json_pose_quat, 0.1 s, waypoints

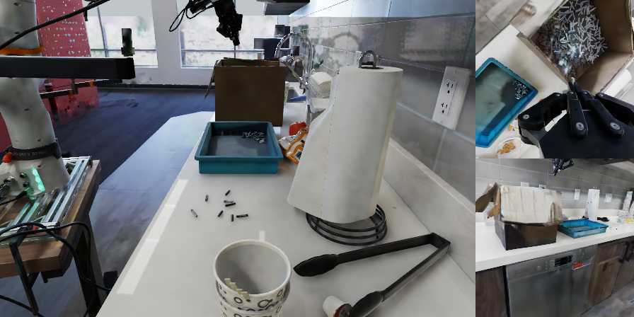R 684 218 349, 38 18 -91, 77 48 42, 5. Camera 383 -968 380, 23 89 -39, 97 -25 0
{"arm": {"position": [0.684, 0.218, 0.349], "rotation": [0.123, 0.478, 0.852, 0.176], "gripper": 0.005}}

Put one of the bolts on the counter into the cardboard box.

{"arm": {"position": [0.710, 0.292, 0.358], "rotation": [0.129, 0.482, 0.848, 0.177], "gripper": 0.000}}
